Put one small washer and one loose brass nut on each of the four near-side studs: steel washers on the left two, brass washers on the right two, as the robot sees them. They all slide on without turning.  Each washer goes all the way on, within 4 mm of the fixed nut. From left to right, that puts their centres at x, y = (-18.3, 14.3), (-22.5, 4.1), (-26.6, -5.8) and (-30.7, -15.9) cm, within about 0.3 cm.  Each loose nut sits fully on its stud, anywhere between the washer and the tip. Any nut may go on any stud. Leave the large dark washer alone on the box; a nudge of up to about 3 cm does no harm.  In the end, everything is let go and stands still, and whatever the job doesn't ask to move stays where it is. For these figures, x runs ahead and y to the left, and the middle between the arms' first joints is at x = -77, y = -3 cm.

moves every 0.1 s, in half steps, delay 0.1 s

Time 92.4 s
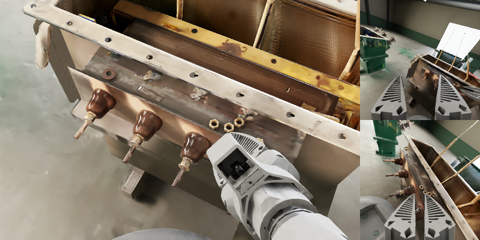C562 R526648320483570570577466553028e546617186 L433617289508537593595468505119e436574125

R540504500490518525500e465498513
R523506499491512520500
R521508503493512519500
R521506508494512516500
R514506507494510513500
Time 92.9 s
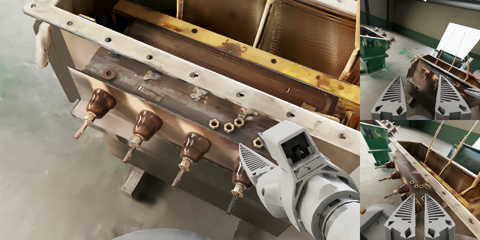C562 R535649321479571567588484544028e541617189 L433617289508537593595468505119e436574125

R512504507496508512500
R509504504496506509500
R506504501497504507500
R502506503496506509500
R502508506494508513500
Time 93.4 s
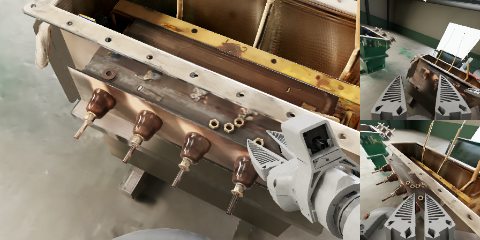C562 R538649323477571567592492539028e539617193 L433617289508537593595468505119e436574125

R500506507494508513500
R500504507495508510500
R499504503497504507500
hold
hold
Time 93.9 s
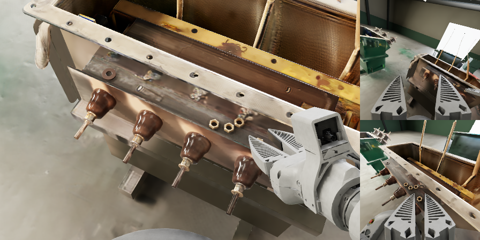C562 R539650324476571566594500535028e537616197 L433617289508537593595468505119e436574125

R496502498
R496502498
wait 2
R498506504
R498508508
R503504508
R504504507
R503506505
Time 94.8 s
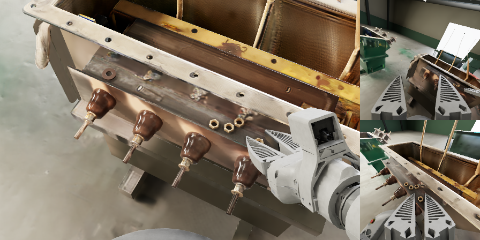C562 R538652325475571566594501535028e536616197 L433617289508537593595468505119e436574125

R502506503
R503508501
R504510500
R504506500
R503502501
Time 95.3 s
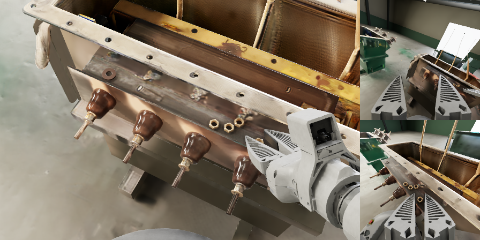C562 R538653326475571566594501535028e536616197 L433617289508537593595468505119e436574125

R503502501502500499495
R504502500502500499495
R503502498499502498494
R502500499500502500494
R503502501500500500494
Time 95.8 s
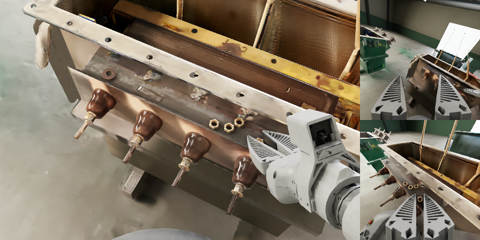C562 R538653326475571566594500535019e535616196 L433617289508537593595468505119e436574125

R503500501500500500494
R503500501500500500494
R502500499500500500495
R500500500500500500495
R500500500500500500507
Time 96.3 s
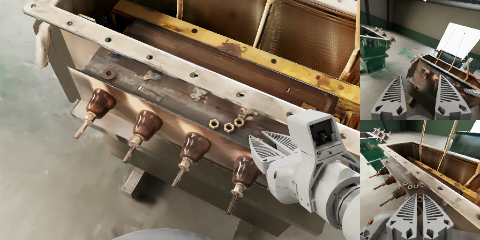C562 R538653326475571566594500535016e535616196 L433617289508537593595468505119e436574125

hold
hold
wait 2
R494492499504494491500
R489486498507488481500
R468484494509480473500
